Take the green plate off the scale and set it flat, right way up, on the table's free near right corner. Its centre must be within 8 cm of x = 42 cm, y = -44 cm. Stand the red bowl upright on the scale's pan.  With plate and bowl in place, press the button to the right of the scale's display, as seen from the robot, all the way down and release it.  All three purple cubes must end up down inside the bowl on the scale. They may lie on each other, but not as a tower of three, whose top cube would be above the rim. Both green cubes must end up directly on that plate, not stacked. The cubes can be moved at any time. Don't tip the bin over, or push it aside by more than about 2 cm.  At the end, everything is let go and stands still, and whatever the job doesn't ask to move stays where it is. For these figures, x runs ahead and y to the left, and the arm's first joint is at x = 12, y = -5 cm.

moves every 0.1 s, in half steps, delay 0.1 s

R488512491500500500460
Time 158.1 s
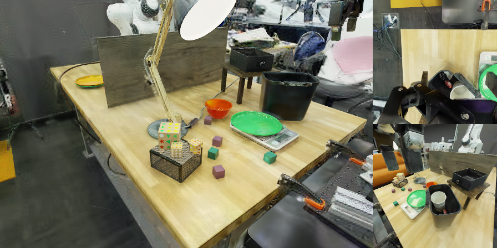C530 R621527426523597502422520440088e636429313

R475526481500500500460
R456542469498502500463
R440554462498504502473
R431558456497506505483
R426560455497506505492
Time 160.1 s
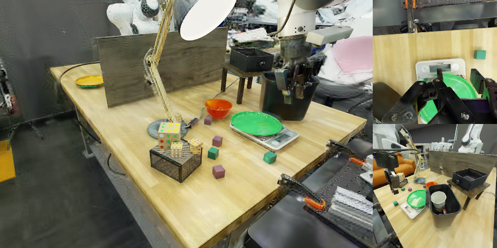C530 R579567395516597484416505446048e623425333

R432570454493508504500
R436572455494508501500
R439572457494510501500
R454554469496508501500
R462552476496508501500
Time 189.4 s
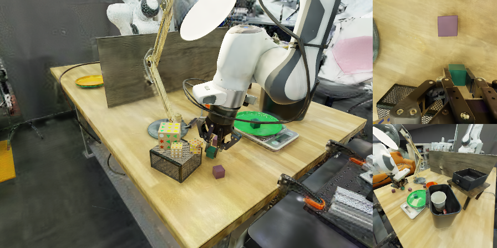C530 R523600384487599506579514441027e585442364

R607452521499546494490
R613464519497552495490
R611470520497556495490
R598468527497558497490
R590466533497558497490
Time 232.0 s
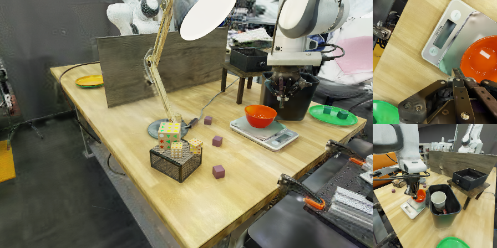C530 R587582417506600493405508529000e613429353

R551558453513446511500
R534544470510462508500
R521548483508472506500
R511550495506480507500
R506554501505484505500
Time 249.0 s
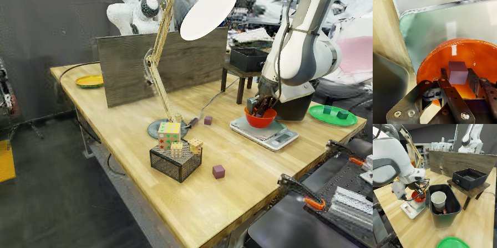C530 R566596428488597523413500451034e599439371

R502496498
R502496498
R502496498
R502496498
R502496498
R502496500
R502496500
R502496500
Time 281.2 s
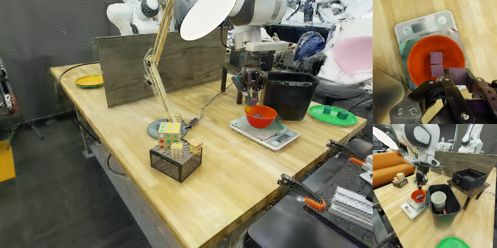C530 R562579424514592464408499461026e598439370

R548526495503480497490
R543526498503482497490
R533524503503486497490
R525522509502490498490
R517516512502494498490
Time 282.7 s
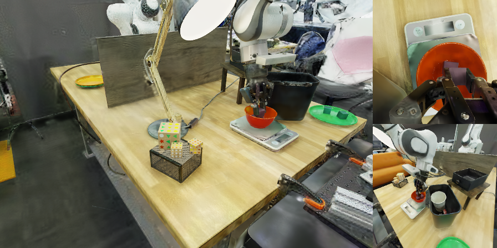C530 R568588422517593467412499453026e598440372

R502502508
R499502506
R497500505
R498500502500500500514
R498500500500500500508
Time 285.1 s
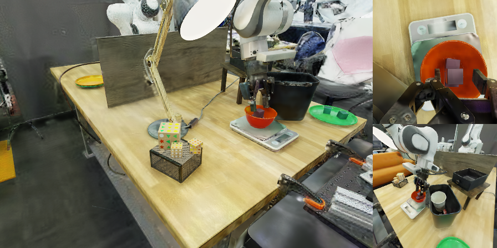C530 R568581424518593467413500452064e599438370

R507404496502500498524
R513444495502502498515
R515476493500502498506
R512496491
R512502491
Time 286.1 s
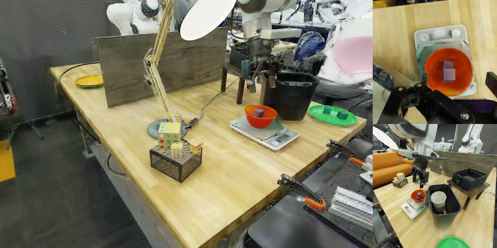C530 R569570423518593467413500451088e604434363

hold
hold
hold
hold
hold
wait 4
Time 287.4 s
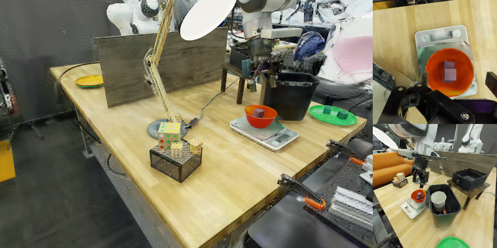C530 R569569424518593467413500451088e604434363

done
